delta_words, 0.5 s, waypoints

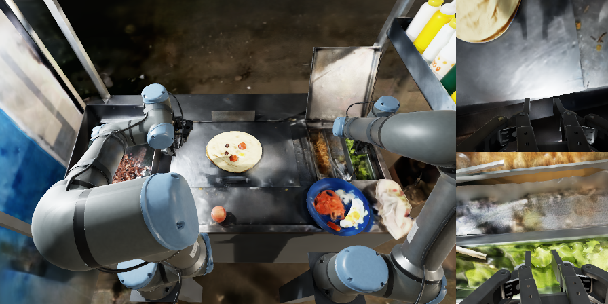R 574 978 645, 0 100 -1, 5 1 100, 27. L -234 825 558, 0 100 0, -22 0 -98, 31. Camera 1181, -2 83 55, 100 2 0

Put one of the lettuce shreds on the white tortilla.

R right 1 up 45 away 1 tipaway 0 close 6 L right 0 close 1
